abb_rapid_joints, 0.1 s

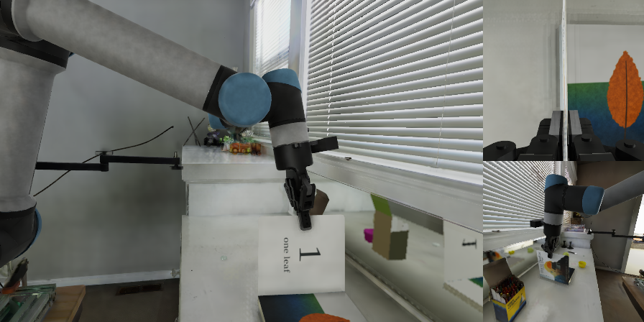R joints -188 -76 98 -123 -99 -3, 616 7 171, 15 -18 -97, -13 -98 16, 3. Camera 347 -496 354, 26 96 -12, 97 -26 2
MoveAbsJ [-188.3,-75.6,98.2,-122.7,-98.9,-2.6], vmax, fine, tool0;
g_MoveTo 2.9;

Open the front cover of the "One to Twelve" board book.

MoveAbsJ [-186.8,-76.8,100.3,-124.1,-101.9,-5.1], vmax, fine, tool0;
g_MoveTo 0.4;
